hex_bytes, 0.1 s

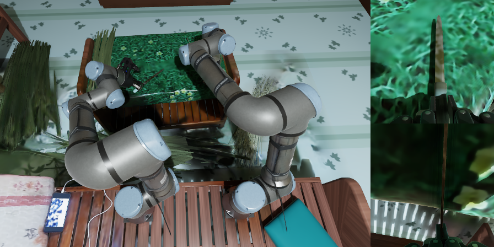R 145 881 651, 14 90 -41, 95 1 33, 2. L -238 866 683, 39 82 42, 74 0 -68, 18. Camera 1075, -1 89 46, 100 1 0

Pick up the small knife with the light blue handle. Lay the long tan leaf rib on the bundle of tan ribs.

7B27F47B3800800800FFD82382079C800800800FEC
